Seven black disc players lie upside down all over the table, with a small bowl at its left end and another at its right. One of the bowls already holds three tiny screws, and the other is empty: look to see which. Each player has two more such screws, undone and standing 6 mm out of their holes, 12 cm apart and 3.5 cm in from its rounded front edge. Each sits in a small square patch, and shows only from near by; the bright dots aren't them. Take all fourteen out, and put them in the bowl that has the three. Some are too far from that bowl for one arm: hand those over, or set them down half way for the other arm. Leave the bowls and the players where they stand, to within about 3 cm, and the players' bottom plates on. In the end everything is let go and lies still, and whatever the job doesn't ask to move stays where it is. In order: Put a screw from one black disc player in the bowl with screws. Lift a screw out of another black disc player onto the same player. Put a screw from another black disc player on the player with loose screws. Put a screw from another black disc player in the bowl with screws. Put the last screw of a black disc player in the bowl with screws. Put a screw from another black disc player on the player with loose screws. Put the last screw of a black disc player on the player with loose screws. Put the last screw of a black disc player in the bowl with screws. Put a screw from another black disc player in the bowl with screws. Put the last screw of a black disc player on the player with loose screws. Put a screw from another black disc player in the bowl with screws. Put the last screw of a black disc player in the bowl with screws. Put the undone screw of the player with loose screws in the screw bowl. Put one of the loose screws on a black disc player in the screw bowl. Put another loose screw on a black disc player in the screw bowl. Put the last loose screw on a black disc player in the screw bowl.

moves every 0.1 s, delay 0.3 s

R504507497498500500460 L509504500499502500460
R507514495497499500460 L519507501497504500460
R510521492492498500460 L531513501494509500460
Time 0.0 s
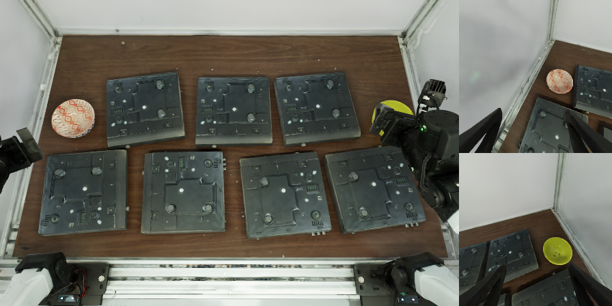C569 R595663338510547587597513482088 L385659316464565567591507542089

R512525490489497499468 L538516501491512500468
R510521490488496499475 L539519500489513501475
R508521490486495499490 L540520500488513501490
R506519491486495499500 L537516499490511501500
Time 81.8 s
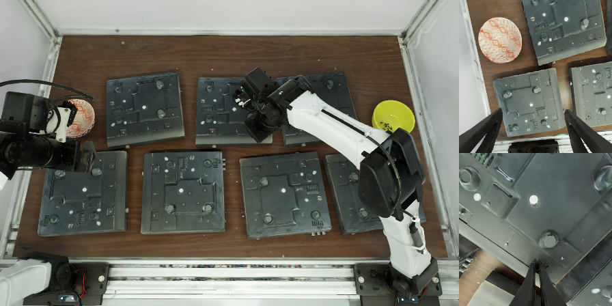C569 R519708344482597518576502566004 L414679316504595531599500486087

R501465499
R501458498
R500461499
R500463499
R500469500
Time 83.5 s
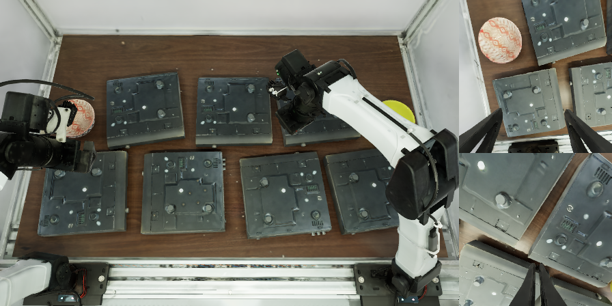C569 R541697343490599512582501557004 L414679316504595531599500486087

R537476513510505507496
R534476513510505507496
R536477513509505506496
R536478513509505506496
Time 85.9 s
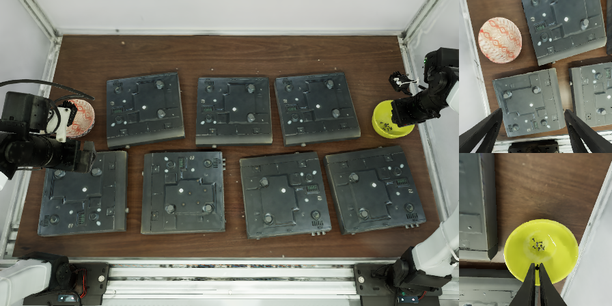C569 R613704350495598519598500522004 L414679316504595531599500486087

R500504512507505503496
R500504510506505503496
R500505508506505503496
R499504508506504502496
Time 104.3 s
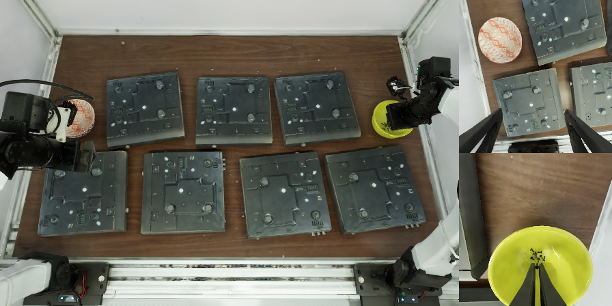C569 R614710352496597522599500516004 L414679316504595531599500486087

R498497501
R499497500
R499497500
R500498500
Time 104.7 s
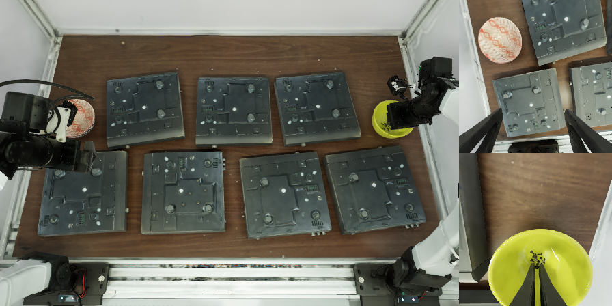C569 R613710353495597524599502516004 L414679316504595531599500486087

R500498500
R500498500
R500498500
R500498500
R500498500
R500498500
R500498500
R500498500501500500514
R500498500501500500514
R500498500501500500512
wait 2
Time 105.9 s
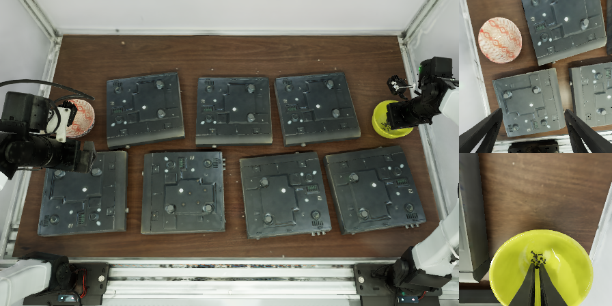C569 R613710353494597524599502516011 L414679316504595531599500486087

hold
R500489500
R500476500
R497467500500499500500
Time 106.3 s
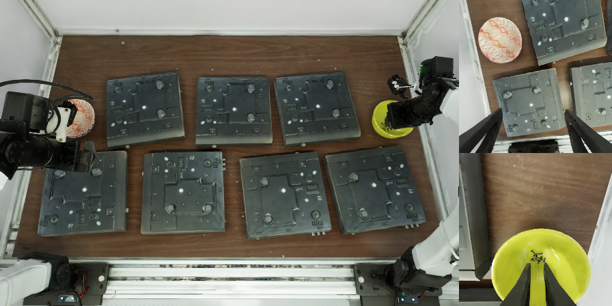C569 R613709353494597525599502516017 L414679316504595531599500486087

R495461501501498500500
R483463500501496501500
R472470496500494501500
R459480494499492502500
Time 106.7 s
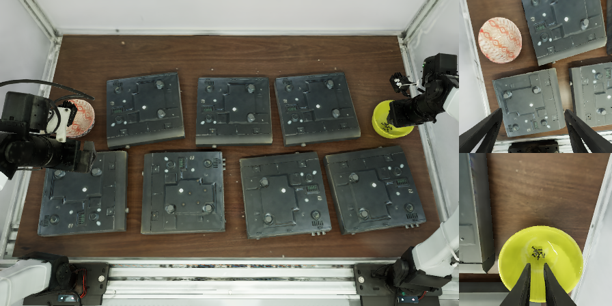C569 R613704353494597525599502516017 L414679316504595531599500486087

R451487494500491502500
R454491496500493502500
R455495495500494502500
R456500494500494502500
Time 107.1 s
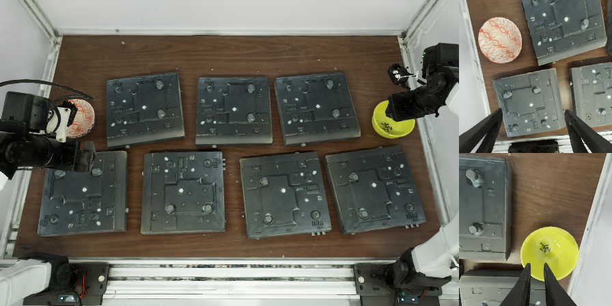C569 R606696353493596527598501521017 L414679316504595531599500486087

R458503493499495502500
R457503495500495501500
R456502498502495501500
R458501499503495501500
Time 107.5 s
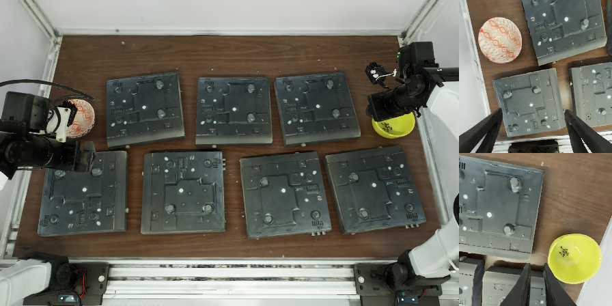C569 R590694351489596527595503531017 L414679316504595531599500486087

R458502499503495501500
R458500500503495501500
R460500501503495501500
R458501501503495501500
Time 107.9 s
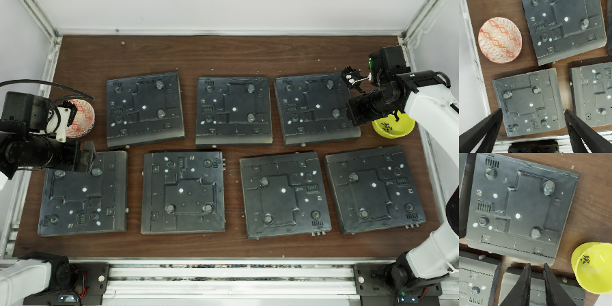C569 R578695349485595527593504537017 L414679316504595531599500486087

R457502502503495500500
R459503503503496500500
R457503505503495500500
R456506507503495500500
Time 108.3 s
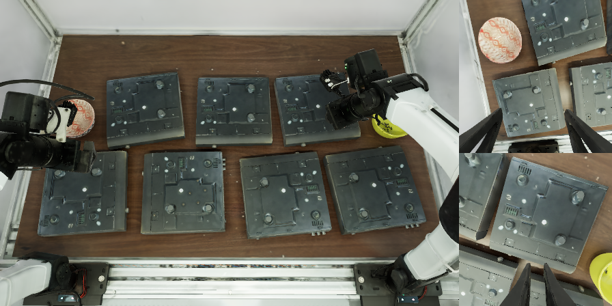C569 R565694347481594528590505543017 L414679316504595531599500486087

R458508508502496499500
R456510506502496499500
R455509506502496499500
R458508506503496499500
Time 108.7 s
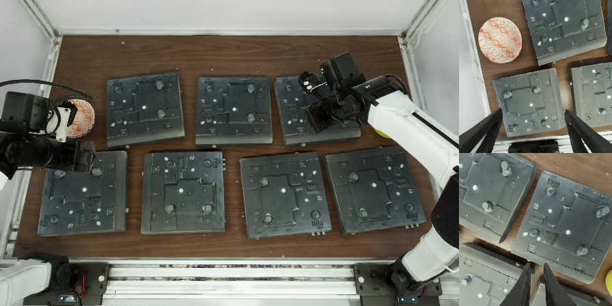C569 R552693346477593529586506550017 L414679316504595531599500486087

R457508506503495499500
R456509506503495499500
R458509506503496498500
R455510505503495498500
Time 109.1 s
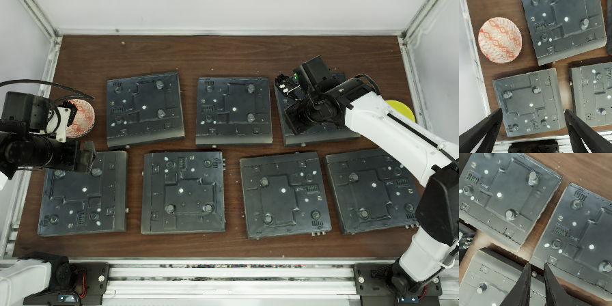C569 R538693345474592529583506556017 L414679316504595531599500486087

R454511504503495498500
R458511504502495499500
R458512502502495498500
R457513501502495498500
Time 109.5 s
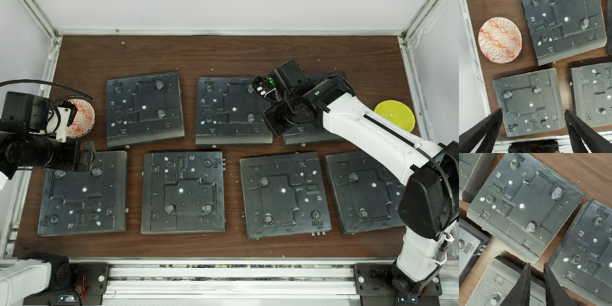C569 R525693345471591529579505562017 L414679316504595531599500486087

R459512501502496498500
R457514499501495497500
R460516498501495497500
R463517499501496496500
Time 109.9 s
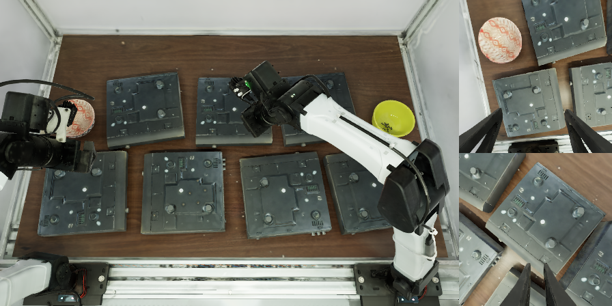C569 R511693345467589530574505567017 L414679316504595531599500486087

R476518498500497496500
R481520499500497495500
R484521500500497496500
R483521502501497496500
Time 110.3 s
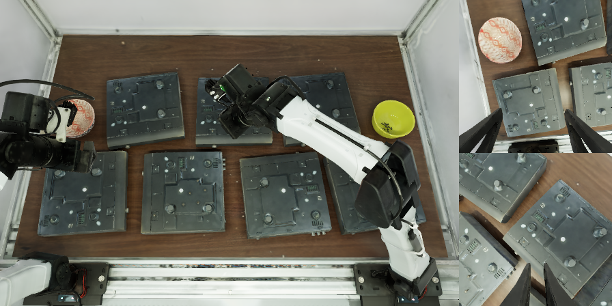C569 R498694344463588530569504572017 L414679316504595531599500486087

R483522499501497496500
R485521498501496496500
R490518499501497496500
R494518501501498496500
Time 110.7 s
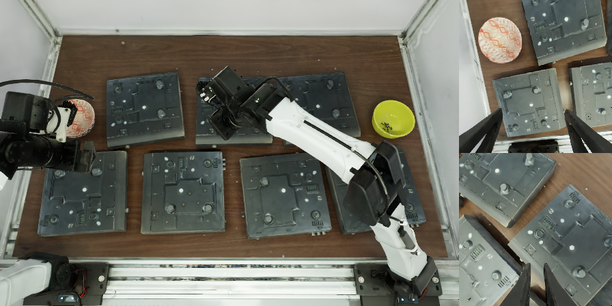C569 R493695344462588530568504573017 L414679316504595531599500486087

R495520502501498496500
R495522502501497496500
R494525502501497496500
R493523502502497497500
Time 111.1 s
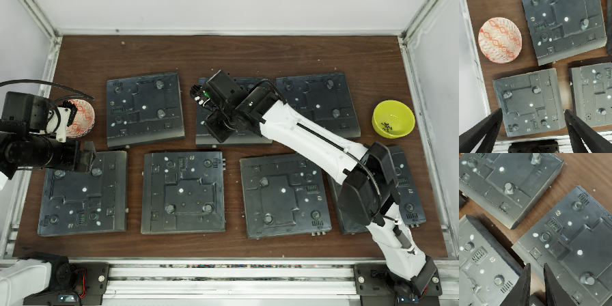C569 R490697343462588529567504575017 L414679316504595531599500486087

R493520502502497497500
R494518502502497498500
R495519501501497497500
R496519501501498497500
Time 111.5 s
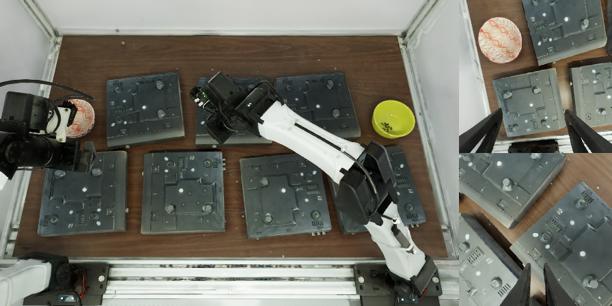C569 R490699343462588529566504575017 L414679316504595531599500486087

R496519500501498497500
R497517500501498497500
R498512500
R500505501
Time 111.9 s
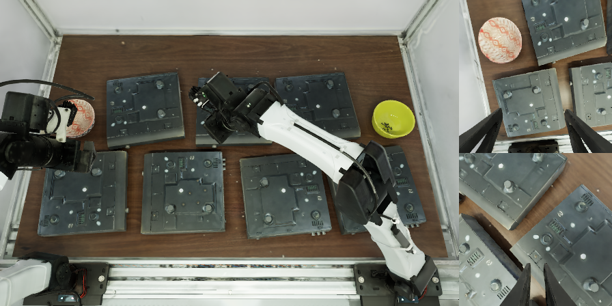C569 R489700343462588529565503576017 L414679316504595531599500486087

hold
R501499501
hold
hold
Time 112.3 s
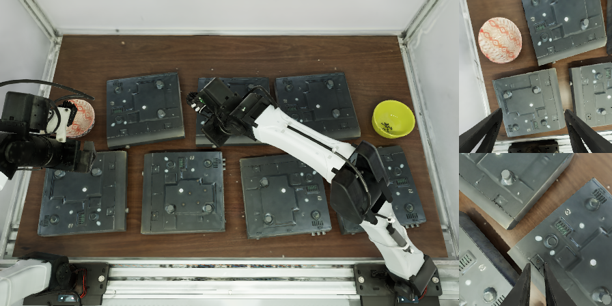C569 R488704343463588529564501577017 L414679316504595531599500486087

hold
hold
hold
R501498500
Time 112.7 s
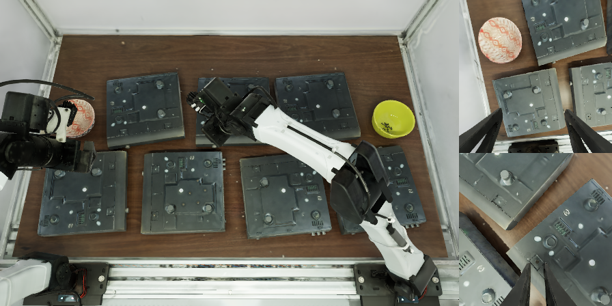C569 R488704343464588529564501577017 L414679316504595531599500486087

R500498500
R500498500
R500497500
R500498500
R501501500
R501504500
R501507500
R500504501
R498503502
R497503503
R498505502
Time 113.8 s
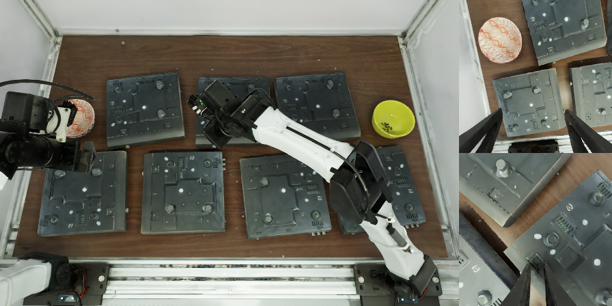C569 R489707343465589528564501577017 L414679316504595531599500486087

R498503502
R499502501
R500502501
R500502501
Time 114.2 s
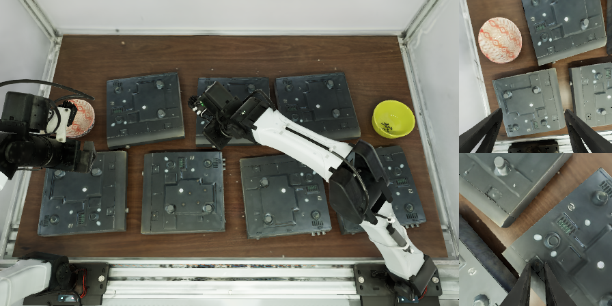C569 R489708343464589529564501577017 L414679316504595531599500486087

hold
R500502500
hold
R501502500
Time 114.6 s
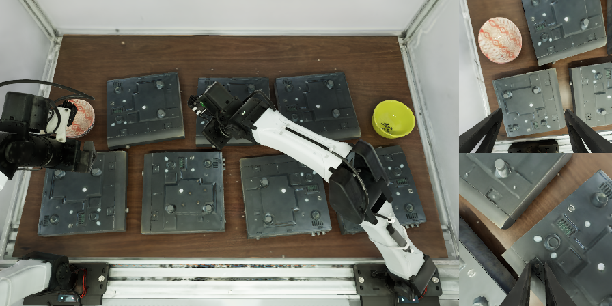C569 R489708343464588529564501577017 L414679316504595531599500486087

R501502500
R501502499
R502502499
R502502499
R502502499
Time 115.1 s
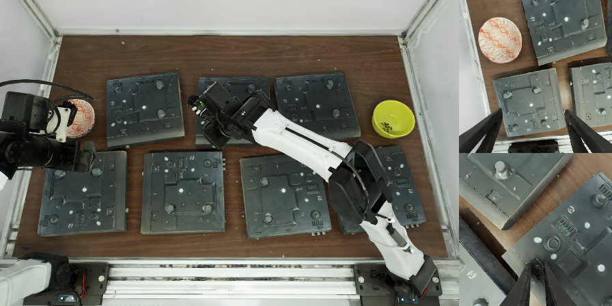C569 R488708343463588530564501577017 L414679316504595531599500486087

R502503499
R502503498
R502503498
R502503497
R502503497
R503503497
R503503498
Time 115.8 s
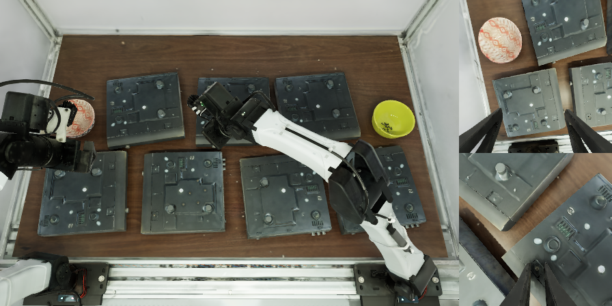C569 R488708344462588530564501577017 L414679316504595531599500486087

R503503498
R502503497
R502503497
R502503497
R503503498
R503503498
R502503498
R502503498
R502501498498500499483
R501499499499500499483
R501498501499501499492
R500498501
R501498501
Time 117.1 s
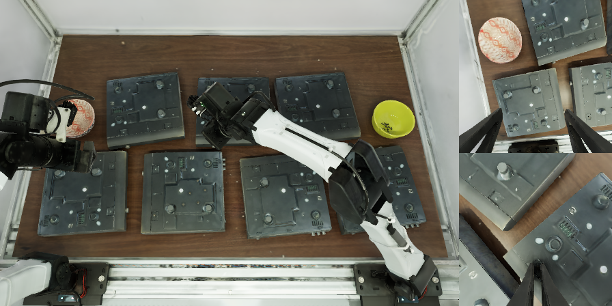C569 R488708343462588529563502577006 L414679316504595531599500486087

R499498502
R498498502
R498498502
R498498502
